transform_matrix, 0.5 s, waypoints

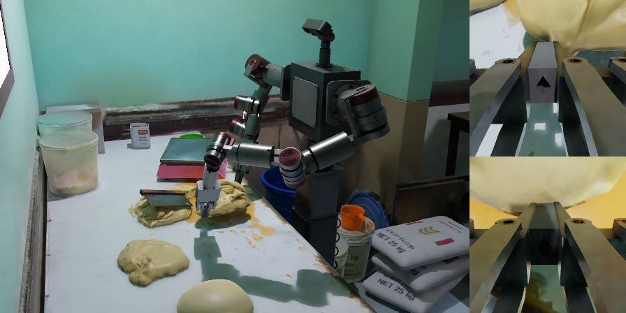R 265 -136 77, 33 19 -92, 50 -87 1, 0. L 487 88 72, -5 -54 -84, -99 11 -1, 0. Camera 943 1674 907, -32 -88 -34, -94 35 0
right matrix: 0.799 0.501 0.333 0.265 0.465 -0.865 0.188 -0.136 0.383 0.005 -0.924 0.077; gripper: 0.000
left matrix: -0.099 -0.994 -0.049 0.487 -0.835 0.110 -0.540 0.088 0.542 -0.013 -0.840 0.072; gripper: 0.000

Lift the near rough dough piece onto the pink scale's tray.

right matrix: 0.793 0.504 0.343 0.276 0.464 -0.864 0.196 -0.150 0.396 0.004 -0.918 0.117
left matrix: -0.100 -0.993 -0.062 0.491 -0.826 0.118 -0.551 0.071 0.555 -0.004 -0.832 0.112
